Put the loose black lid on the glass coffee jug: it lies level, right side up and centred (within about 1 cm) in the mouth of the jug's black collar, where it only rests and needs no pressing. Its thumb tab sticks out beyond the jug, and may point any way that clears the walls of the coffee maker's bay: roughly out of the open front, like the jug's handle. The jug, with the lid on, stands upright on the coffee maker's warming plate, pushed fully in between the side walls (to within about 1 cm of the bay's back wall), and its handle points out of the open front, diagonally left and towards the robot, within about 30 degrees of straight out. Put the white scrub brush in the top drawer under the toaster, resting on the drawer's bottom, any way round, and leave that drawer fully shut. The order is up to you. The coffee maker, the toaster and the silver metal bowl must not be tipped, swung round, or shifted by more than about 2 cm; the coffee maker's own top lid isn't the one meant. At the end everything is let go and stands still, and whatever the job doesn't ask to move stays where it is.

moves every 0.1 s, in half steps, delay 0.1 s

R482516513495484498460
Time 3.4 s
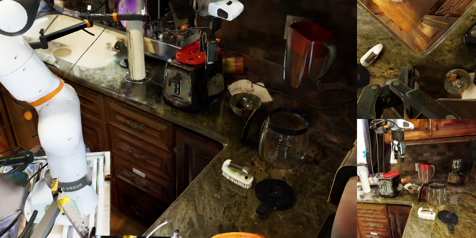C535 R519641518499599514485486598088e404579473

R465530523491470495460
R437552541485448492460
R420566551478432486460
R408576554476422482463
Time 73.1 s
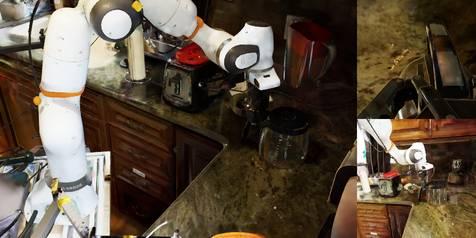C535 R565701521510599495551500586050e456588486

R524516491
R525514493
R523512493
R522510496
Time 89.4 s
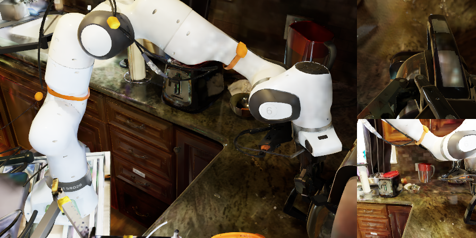C535 R582690430514598489559500581044e462591468

R504498500
hold
hold
hold
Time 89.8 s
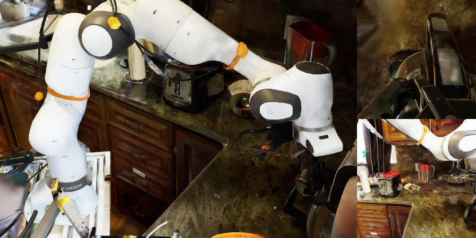C535 R583689430515598489559500581044e462591468

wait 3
R500498500497498493500
R502498499491498485500
R507498497484498475500
R500500496478500468500
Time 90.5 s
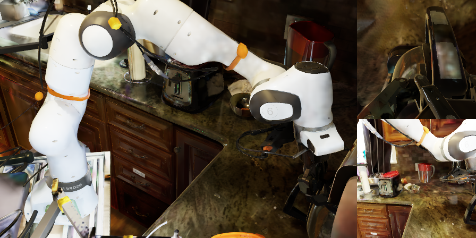C535 R586689429519597487558500581044e462591468

R500496496477500465500
R497490495478500466500
R495490494482500471500
R495490494487500477500
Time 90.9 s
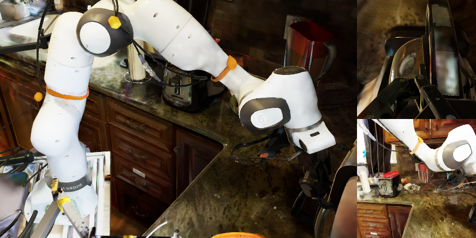C535 R590689427534590474558501581044e461590469

R497490493491500482500
R498492492495500485500
R500494491496500486500
R502498490495502489500
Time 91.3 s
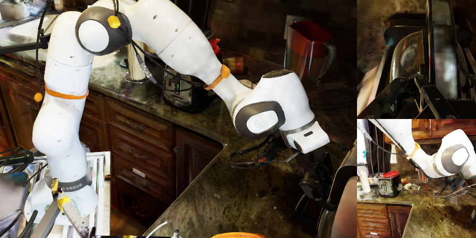C535 R592688425543585469558501582044e461590470

R503500492496502491500
R506504493496500491500
R508504494498500490500
R507506492498500490500
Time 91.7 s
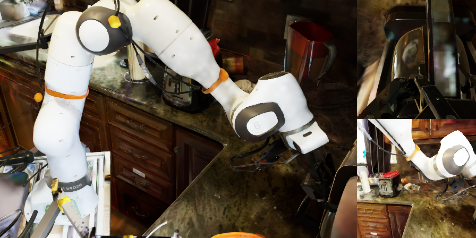C535 R593688423545583467558501581044e461590470

R506506495498500492500
R506506495499500494500
R506506495
R506504495
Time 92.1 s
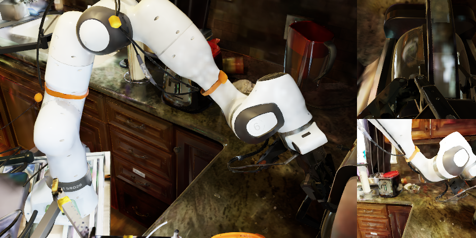C535 R594688423546582466559500581044e461590470

R506504495
R506506495
R506506495
R506506495
R495496503498498496509
R483486510498498496509
R466462522500500496507
R447440534
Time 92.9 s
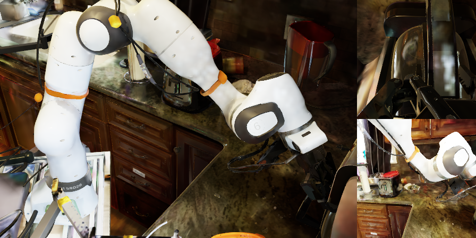C535 R594687423547581466558501581053e460590470

R428422545
R411414551
R389414561
R373418568
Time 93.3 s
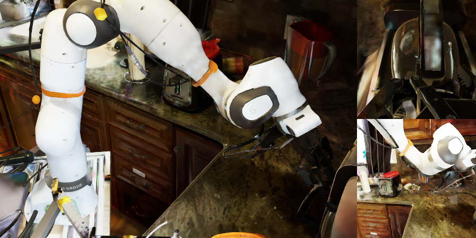C535 R589675429549580465558500581053e450585471

R371430569
R375442568
R401466553
R427486537
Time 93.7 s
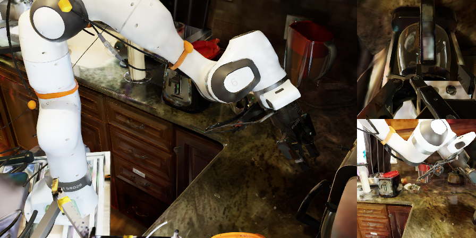C535 R578665435549580465559500581053e437580470

R449502524
R463510515
R471512514
R473508513
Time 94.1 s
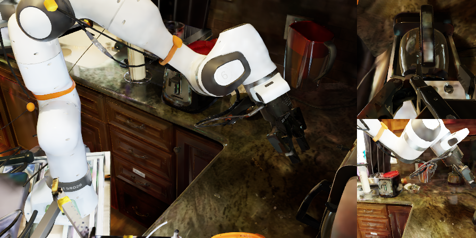C535 R574664438549581466558499581053e430579469

R476504511
R481498507
R488496503
R493496499
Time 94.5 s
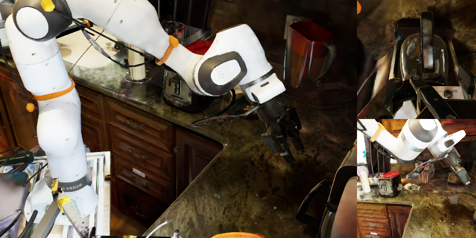C535 R571664439548581466558499581053e429579469

hold
R503502496
R505504496
R505504497
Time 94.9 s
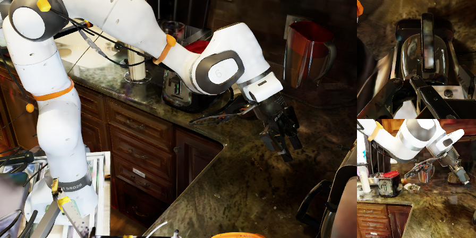C535 R570664440548581466559499581053e427578469

R505502497
R506502499
R506502499
R506502499
R506502499
R506502499
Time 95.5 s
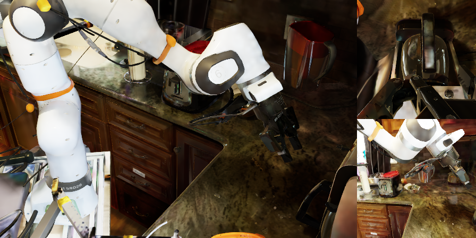C535 R570664439548581466559499581053e427578469

R506500499
R506498499
R506496499
R506496499
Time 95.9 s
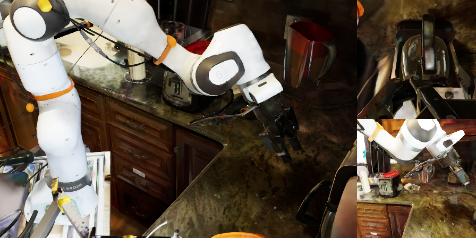C535 R570664439547581466559500581053e428578469

R505496497
R504498498
hold
hold
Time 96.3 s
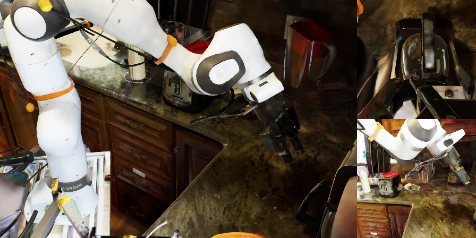C535 R571664439548581466559499581053e428578469

hold
hold
hold
hold
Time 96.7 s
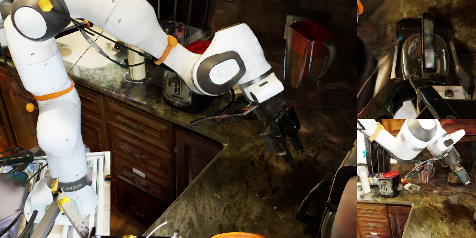C535 R571664439548581466559500581053e428579469

hold
hold
hold
hold
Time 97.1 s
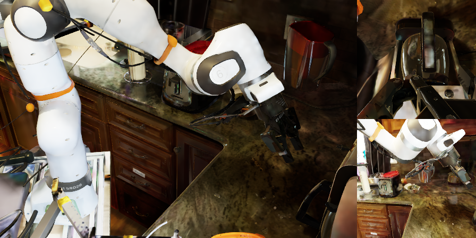C535 R571664439548581466559499581053e428579469

hold
hold
hold
hold
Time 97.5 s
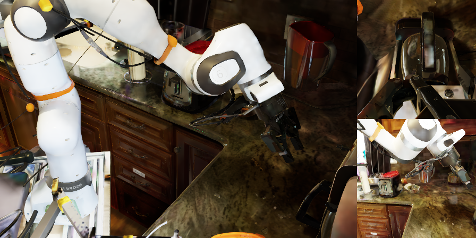C535 R571664439548581466559499581053e428579469

done
